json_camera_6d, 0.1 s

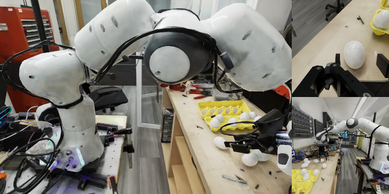R 347 179 636, -47 20 86, 83 -23 51, 64. Camera 497, 2 -90 -44
{"arm": {"position": [0.347, 0.179, 0.636], "rotation": [-0.296, -0.953, 0.056, 0.832, -0.229, 0.505], "gripper": 0.064}}

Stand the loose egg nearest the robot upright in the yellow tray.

{"arm": {"position": [0.343, 0.182, 0.642], "rotation": [-0.295, -0.954, 0.058, 0.833, -0.228, 0.504], "gripper": 0.064}}
